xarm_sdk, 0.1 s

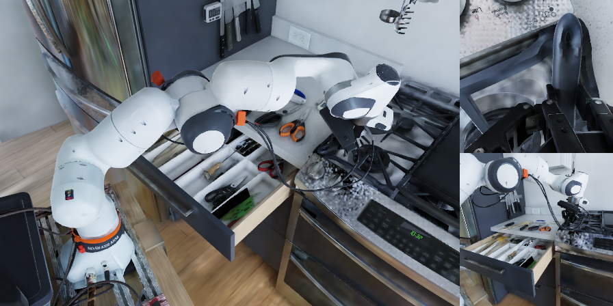R 770 -98 65, 7 29 -95, 6 95 29, 27. Camera 33 -660 873, 35 61 -71, 87 -50 0
arm.set_servo_cartesian([770.2, -97.6, 64.6, 162.8, 3.0, 175.8])
arm.set_gripper_position(258)

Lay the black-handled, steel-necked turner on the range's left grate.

arm.set_gripper_position(448)
